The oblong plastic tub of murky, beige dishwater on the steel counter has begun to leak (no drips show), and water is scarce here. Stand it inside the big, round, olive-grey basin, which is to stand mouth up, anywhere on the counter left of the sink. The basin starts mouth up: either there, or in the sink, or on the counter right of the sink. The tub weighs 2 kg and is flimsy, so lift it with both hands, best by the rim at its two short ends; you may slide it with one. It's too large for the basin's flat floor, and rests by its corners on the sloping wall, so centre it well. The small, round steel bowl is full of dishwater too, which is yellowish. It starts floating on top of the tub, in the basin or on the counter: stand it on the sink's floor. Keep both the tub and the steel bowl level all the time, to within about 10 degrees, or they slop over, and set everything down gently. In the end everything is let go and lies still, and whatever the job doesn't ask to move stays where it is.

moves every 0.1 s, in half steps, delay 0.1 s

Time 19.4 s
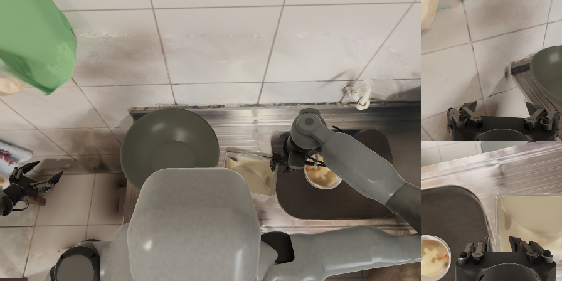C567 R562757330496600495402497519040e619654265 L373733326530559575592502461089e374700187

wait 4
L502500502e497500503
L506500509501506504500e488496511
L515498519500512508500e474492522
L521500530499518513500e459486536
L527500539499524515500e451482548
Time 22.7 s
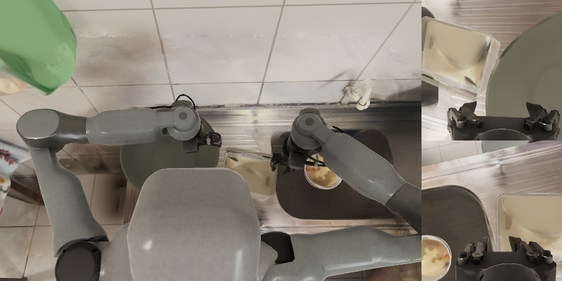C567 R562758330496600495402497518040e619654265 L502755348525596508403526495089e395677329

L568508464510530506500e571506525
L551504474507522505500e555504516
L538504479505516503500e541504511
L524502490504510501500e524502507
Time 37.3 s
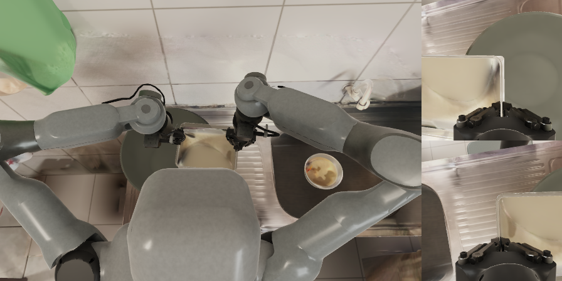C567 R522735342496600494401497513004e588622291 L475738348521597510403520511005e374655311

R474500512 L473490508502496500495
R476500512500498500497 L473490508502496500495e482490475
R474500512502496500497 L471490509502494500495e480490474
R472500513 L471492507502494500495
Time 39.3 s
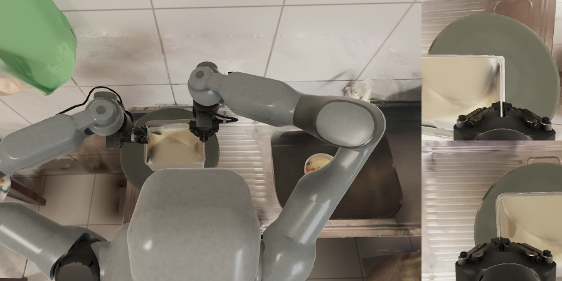C567 R494737350498600493400497498004e568625311 L446739349520597513402520497005e356659290

R480508513e490518521 L477500509
R486516509500500500497 L485508507
R492524508 L491516506
R493530506 L491520506
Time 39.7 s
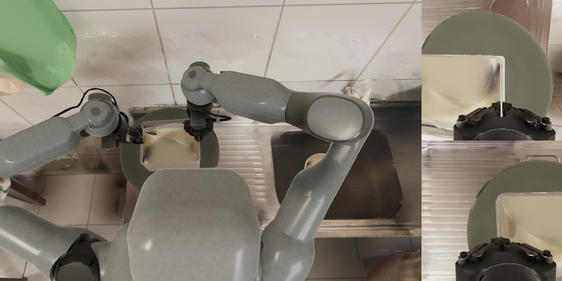C567 R490739352498600493400498496004e565627315 L442742350519597514402520495005e354662287

R495530505500500500497 L493522506502498500495
R495530507e504528519 L493522506
R494530508e507530521 L493522504
R493526506500500502497 L493518506
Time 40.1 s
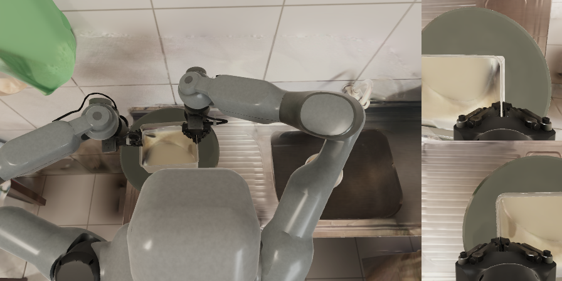C567 R488745352498600493400498495004e564631318 L441748350519597514402520495005e354664287

R499526504 L497518505
R501526504 L499520506
R502526502 L501520504
R503524503e509524512 L501516504e500498502
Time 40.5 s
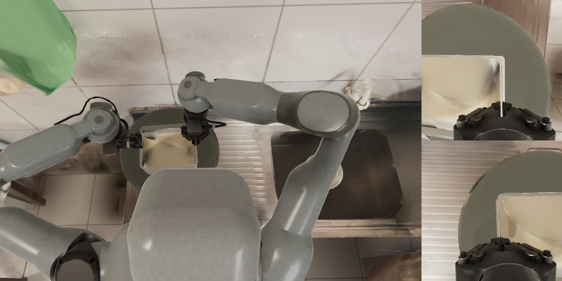C567 R487750352498600494400498494004e564635321 L440753350519597514402520495005e353666287

R503522503e511526512 L501514504e502496502
R505518503 L501512506
R505516503 L501508506
R505516503 L501508506
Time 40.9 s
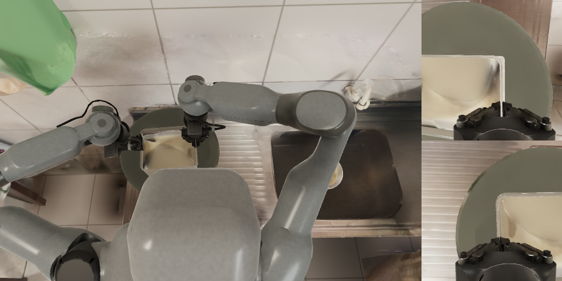C567 R487754352498600494400498494004e564638323 L440757350519597514402520494005e353666288

R505514503 L501508506
R505512503 L501506506
R505508505 L502500508
R503508505e510516506 L502500508
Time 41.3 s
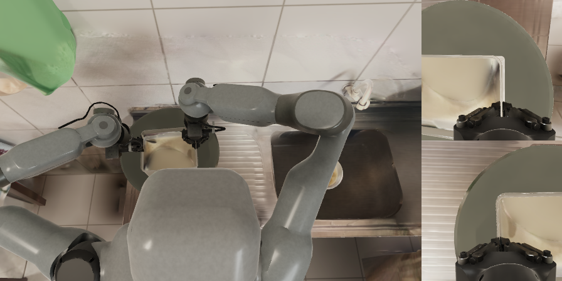C567 R487757352498600493400497494004e564640324 L440760349519597514402520494005e353667288

R503510505e510516506 L502502508
R503510505 L502502508
R505508505 L502502508
R506508507 L502502510
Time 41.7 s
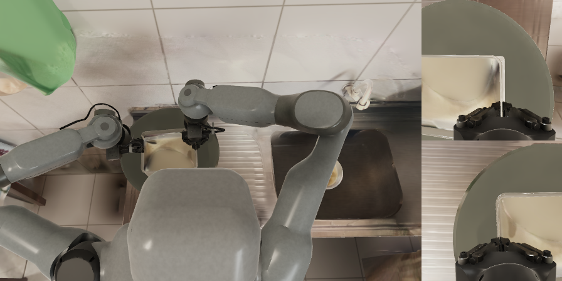C567 R487759352498600493400498494004e564642325 L440761349519597514402520494005e354667289

R505510505 L502502508
R503510505 L502502508
R503510505 L502502508
R505510505 L502504508
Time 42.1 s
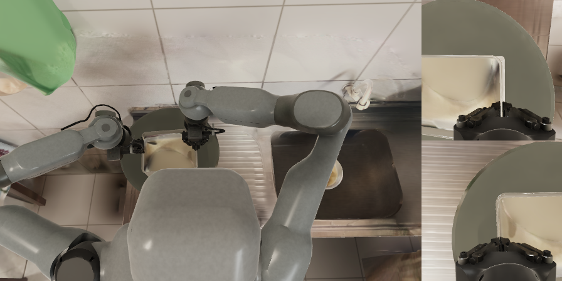C567 R487761352498600493400497494004e564643325 L440763349519597514402520494005e354668289

R503510505 L502504508
R503508505 L500502508
R503504503 L499500506
R502504502 L499498504
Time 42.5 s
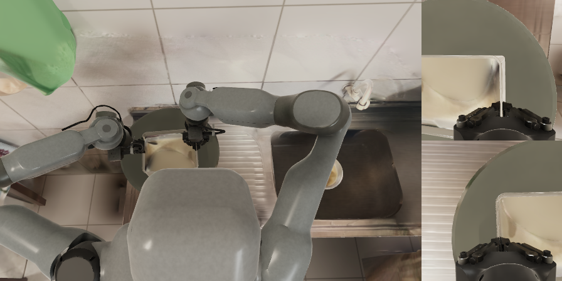C567 R488762353498600494400498494004e564643326 L440764350519597514402520494006e354668289

Re509510502 L499498504
L499498504
L499498504
L499498504
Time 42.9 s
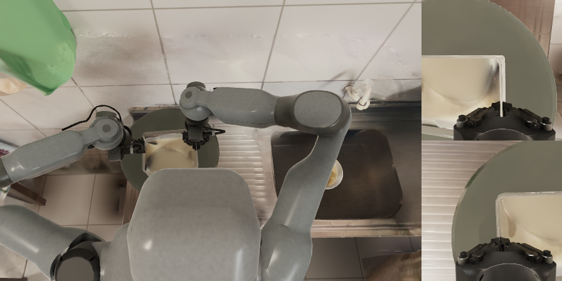C567 R487762353498600494400497495004e565644326 L440764350519597514402520494006e354668289

L499498504
L499498504
L499498504
L499498504
R502500500500500500537 L499498504502498500535
R502500500500500500537 L499498504502498500535
R502500498500500500530 L501498504502500500528
R499500496498500500512 L502498502500500500510
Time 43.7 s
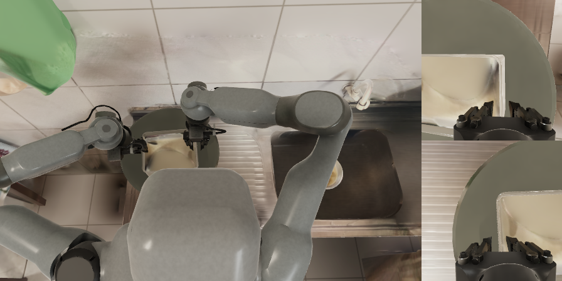C567 R488762353497600494400497496033e565644326 L440764350519597515402520494033e354668289

R499500496
hold
hold
hold
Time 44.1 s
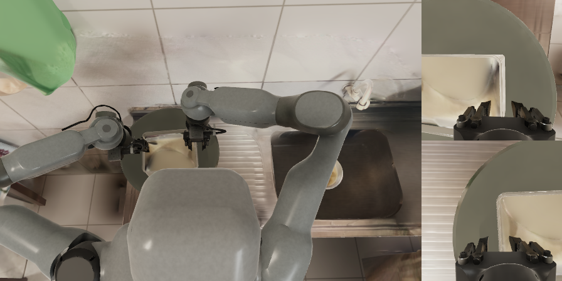C567 R488762353497600494400497496040e566644326 L440764350519597515402520494039e354668289

R500484500 L496482499
R500466502 L493466495
R502446510 L487448495
R505436511 L484440491
R509432512 L480436492
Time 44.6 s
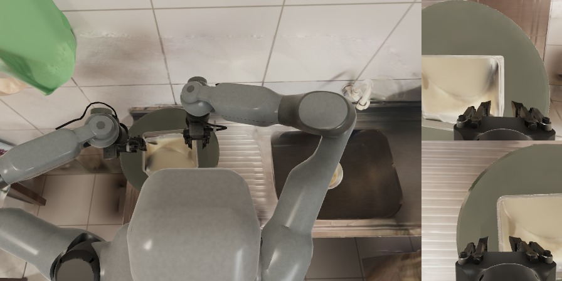C567 R489755353498600492400497495040e567642324 L438757349519597514402520494039e352667285

R511432512 L477436491
R511446512 L480450492
R509460510 L485464497
R505478505e497478486 L491484498
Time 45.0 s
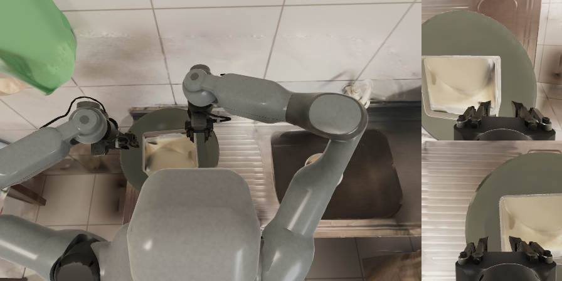C567 R491744354497600493400497495040e569637320 L434746348519597515402520494039e350666279

R503490503e494482491 L498494498
hold
hold
hold
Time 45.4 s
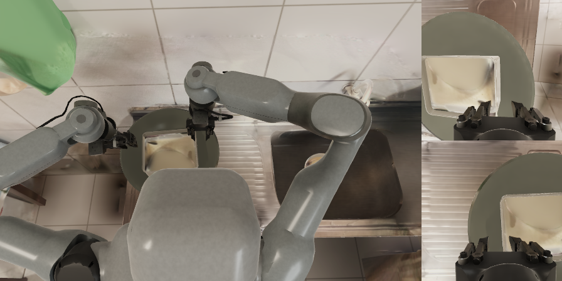C567 R491742355497600493400497496040e569634318 L433745347519597515402520494039e349666278

hold
hold
hold
hold
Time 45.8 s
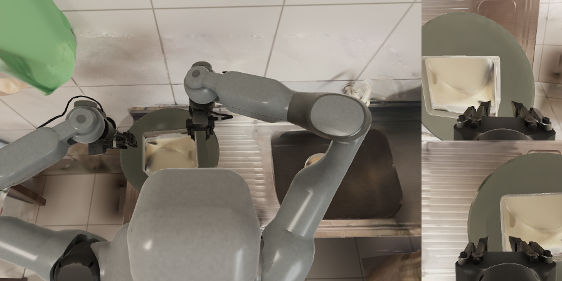C567 R491742355497600493400497496040e569634318 L433745347519597515402520494039e349666278

hold
hold
hold
hold
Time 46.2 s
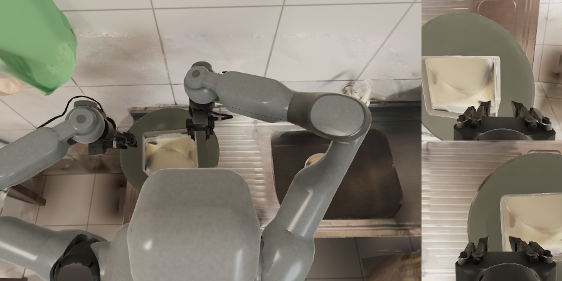C567 R491742355497600493400497496040e569634318 L433744347519597515402520494039e349666278

hold
hold
hold
hold
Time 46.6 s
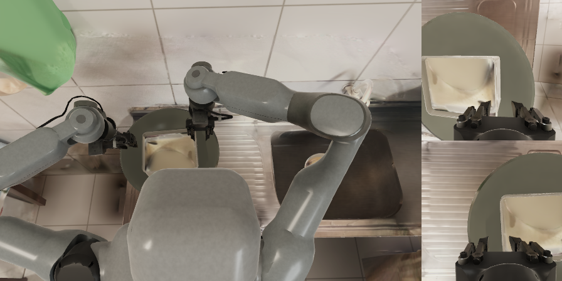C567 R491742355497600493400497496040e569634318 L433744347519597515402520494039e349666278

done
